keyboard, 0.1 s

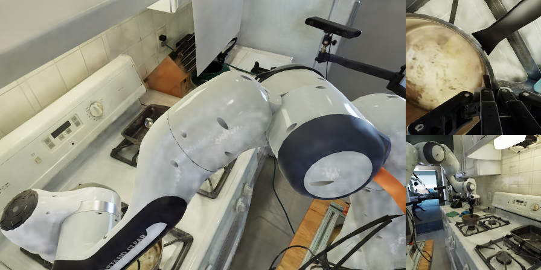R -248 717 225, 13 99 5, -86 14 -49, 4. Camera 783, 0 71 70, 100 0 0

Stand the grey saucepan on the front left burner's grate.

> z40
